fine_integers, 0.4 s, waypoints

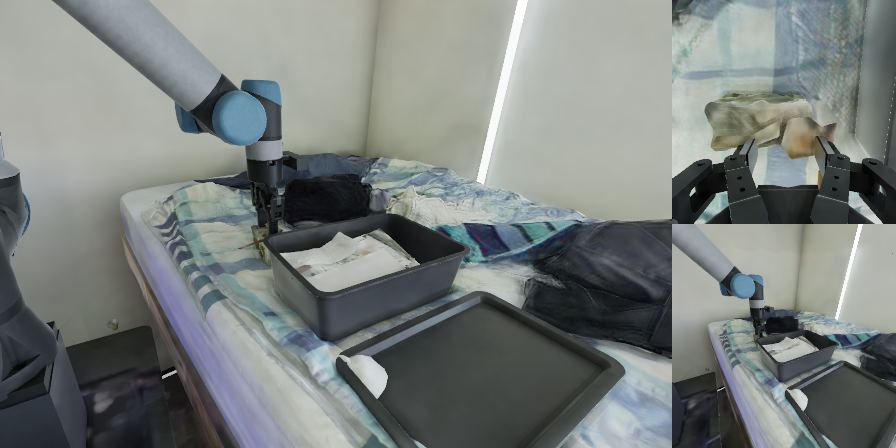R 454 135 130, 2 0 -100, 1 -100 0, 52. Camera 190 -513 422, 53 76 -38, 83 -56 6
45380,13523,12999,31408,79,250,5157

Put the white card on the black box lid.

46350,11814,19282,31417,77,285,5144
